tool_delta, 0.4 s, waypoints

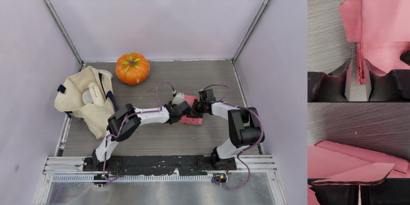R 197 945 455, -41 84 36, 84 50 -21, 0. L 105 929 461, 10 72 68, 98 3 -18, 22. Camera 962, -2 87 50, 100 2 0

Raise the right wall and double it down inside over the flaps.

R493512502494497501500 L513500485499501499501
